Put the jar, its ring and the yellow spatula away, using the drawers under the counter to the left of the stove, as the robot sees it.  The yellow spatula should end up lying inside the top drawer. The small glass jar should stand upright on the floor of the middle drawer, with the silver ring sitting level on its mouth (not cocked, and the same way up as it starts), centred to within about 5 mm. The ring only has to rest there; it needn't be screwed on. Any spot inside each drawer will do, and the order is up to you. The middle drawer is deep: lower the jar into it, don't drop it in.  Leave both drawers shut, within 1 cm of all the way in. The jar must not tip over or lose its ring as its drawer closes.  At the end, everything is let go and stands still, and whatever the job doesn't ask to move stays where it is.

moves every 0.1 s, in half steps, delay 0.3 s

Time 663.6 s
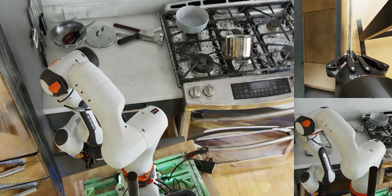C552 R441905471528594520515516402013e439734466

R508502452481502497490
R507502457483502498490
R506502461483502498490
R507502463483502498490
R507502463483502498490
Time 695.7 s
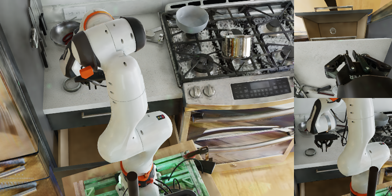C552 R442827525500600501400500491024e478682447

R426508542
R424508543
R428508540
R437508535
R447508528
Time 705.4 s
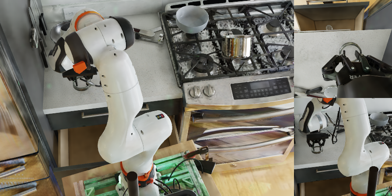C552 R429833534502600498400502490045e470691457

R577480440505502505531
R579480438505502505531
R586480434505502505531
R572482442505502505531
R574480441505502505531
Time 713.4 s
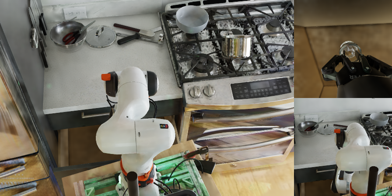C552 R488946502501600500400501491045e490778488

R500512500500500500531
R500522500500500500531
R500532500500500500531
R500534500500500500531
R501538502500500500531
R501540504500500500531
R499542504500500500531
R499542504500500500531
R499542504498500501531
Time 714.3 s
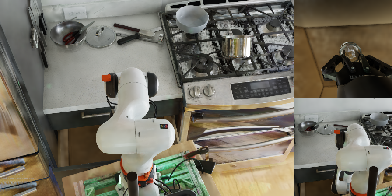C552 R488947501501600500400501491045e490779488

R499540504498500501531
R499534504498500501531
R499528502498500501531
R499524502498500501531
R498522501498500501531
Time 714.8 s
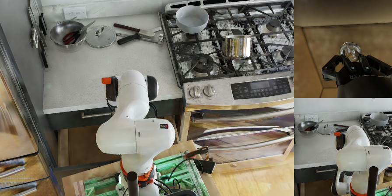C552 R488951501501600501400501491045e490783487

R498522501498500501531
R498520501498500501531
R500518500498500501531
R500514500498500501531
R500508500498500501531
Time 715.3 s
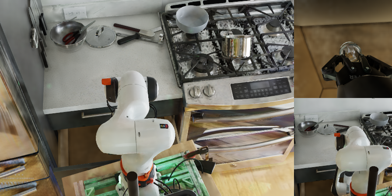C552 R488952502501600501400501491045e490784486

R500504500500500500531
R500504500500500500531
R500504500500500500531
R500504500500500500531
R500504500500500500531
R500504500500500500531
R500504500500500500531
R500504500500500500531
R500504500500500500531
R500504500500500500531
R500504500500500500480
R500504500500500500480
R500504500500500500480
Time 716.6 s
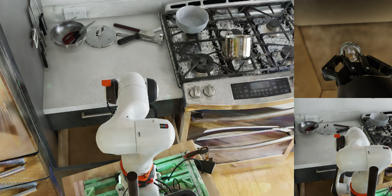C552 R488954502500600500400500491045e490786485

hold
hold
R499504498500500500482
R499500498500500500492
hold
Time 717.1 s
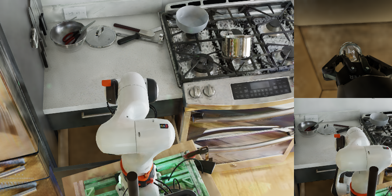C552 R488954502500600500400500491038e490786485

R500500500
hold
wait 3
R499462498500500500476
R499426498500500500476
R501380489500500500479
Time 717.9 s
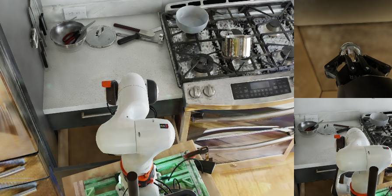C552 R488955501500600500400500491024e490786485

R501342479500500500489
R502362477
R501350456
R501342442
R495326435
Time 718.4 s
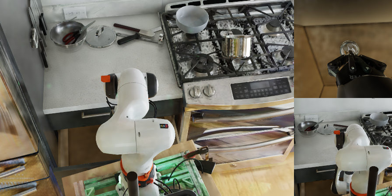C552 R488945502501600501400501491001e489778488

R492358446
R483350451
R473340460
R463324462
R471356470
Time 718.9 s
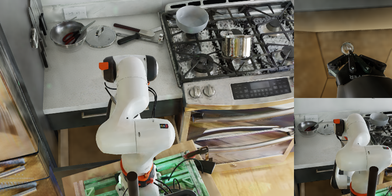C552 R488924495502600501400502491001e489758492

R459360453494498502500
R448366435492498500500
R436392415483496498500
R434414408476494496500
R436434407474494496500
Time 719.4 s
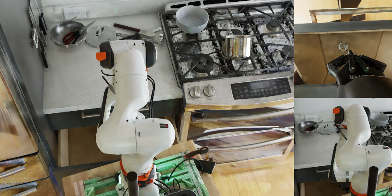C552 R482903491500600500400500490001e486738490

R456450433481496497500
R458462435482496496500
R457470431481496497500
R448474421479496497500
R456474435483496498500
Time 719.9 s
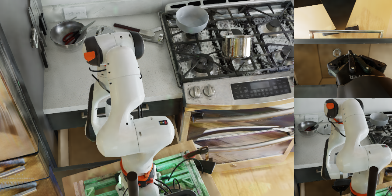C552 R470894477501599487401499486001e475726485

R454474436483496498500
R451474432481496499500
R443476426479496497500
R452476442485496498500
R448478443485496498500
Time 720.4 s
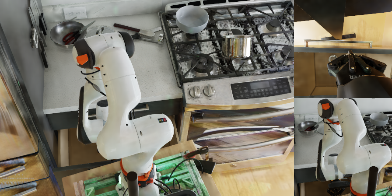C552 R463893467503597476401499483001e468724482

R444480438481496499500
R438482429479496499500
R448482445484498500500
R455508454486500502500
R460536457488500501500
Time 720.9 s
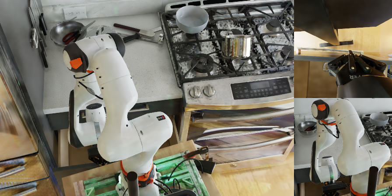C552 R453893453507593464402499479001e460723478

R466548464488500501500
R474572472492502502500
R481586482494502502500
R487572491
R489552507503504503500
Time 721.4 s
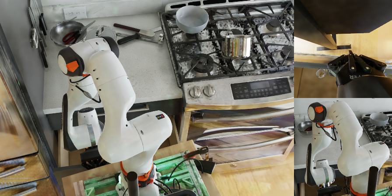C552 R446896445508590457403498477001e455727477

R490532523509506504500
R489514536513508503500
R488504542513510503500
R490498548516512504500
R487498559520514505500
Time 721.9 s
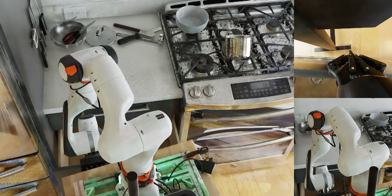C552 R445907445507589456402498479001e453739479

R484498581526516505500
R482498596531520506500
R480496613535524505500
R477494626539526506500
R482494606531522506500
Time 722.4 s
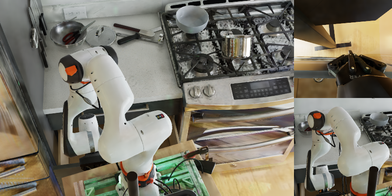C552 R444908449506592461401499484001e453739479

R482492612533522506500
R482492614533524506500
R487492590528520503500
R484494597530520504500
R486494603532522504500
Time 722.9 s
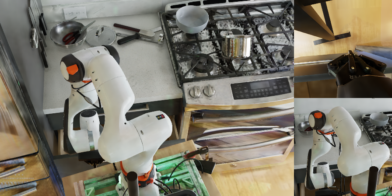C552 R442908463501597475400499494001e455739480

R489496584528518503500
R488496596530520503500
R487494607532524504500
R490494589528520503500
R489494600532520502500
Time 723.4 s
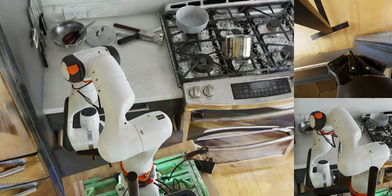C552 R439908478497600491400497506001e455740480

R490492604532520502500
R492492595529518501500
R493492591529518501500e481516491
R495490584527516499500
R497490569522512498500
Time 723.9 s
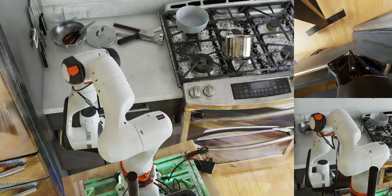C552 R437908490495600505401494516001e455743480

R497490561520508499500
R497490552518508499500
R500490548518508499500
R500490539515506500500
R502490539514506498500
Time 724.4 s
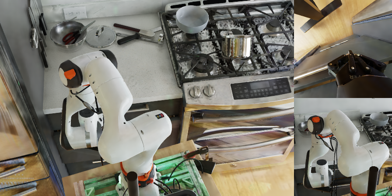C552 R435908499495599514403492523001e452745479

R502490541514506498500e482504488
R501490543516508498500
R502488545516506498500
R501488541515504500500
R501488537513502501500
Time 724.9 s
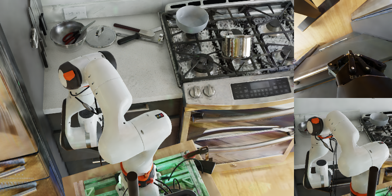C552 R435908503496598519404491526001e451747479

R501488535511502501500
R502488531510502499500
R501488529510500499500
R503488526510500499500
R503488526508500500500
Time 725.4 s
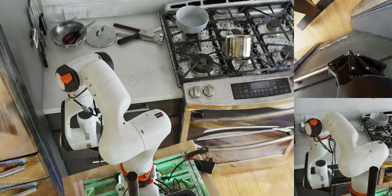C552 R435909505496598521404491527001e449747477

R504488522506500500500
R502490516
R503494510e497496497
R503496503
R502496501
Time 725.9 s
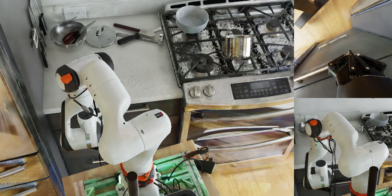C552 R435908507496597525404489527001e449748477

R502496501
R502496501
R502496501
R502496501
R502496501
R502496501
R502496501
R502496501
R505482480498500499540
R508466461493498498540
R511444433491496496540
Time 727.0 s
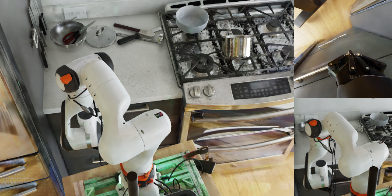C552 R435907508496597525404489527001e449748477

R509424409487494497540
R509416394482492496538
R512420381481494497528
R512442396481496497519
R513464414483498498509e494444479
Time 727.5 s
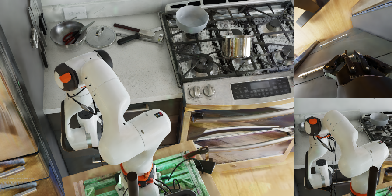C552 R436902505497597525404491525037e448743476

R509482433485500498500
R508494442487500497500
R509500446487498497500
R507502448487498497500
R507500457489498499500
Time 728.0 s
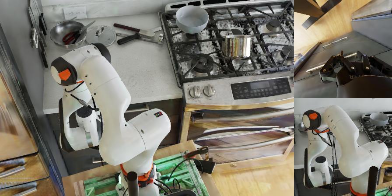C552 R437894498497597523403492523061e448733474

R505498472492500500500
R503496487
hold
R499498504
R497502505
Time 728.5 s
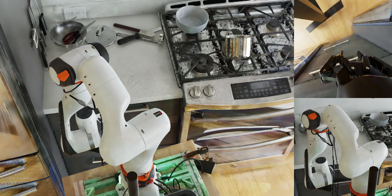C552 R438894491498598517403494523061e447732472

R499504502
R499504502
R499504502
R499504502
R498504501
R496504501
R496504499
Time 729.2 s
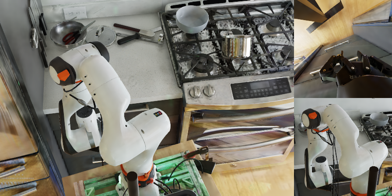C552 R438893491498599517403494523061e447731472

R496504499
R496504499
R496504499
R496504501
R498504501
R501504502
R502504499
hold
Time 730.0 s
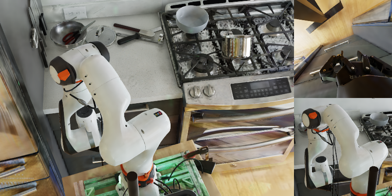C552 R438893491497599517403494523061e447731472

hold
hold
hold
hold
hold
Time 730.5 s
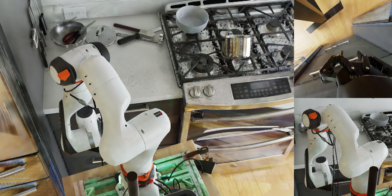C552 R438894491498599516403494524061e447731473

done
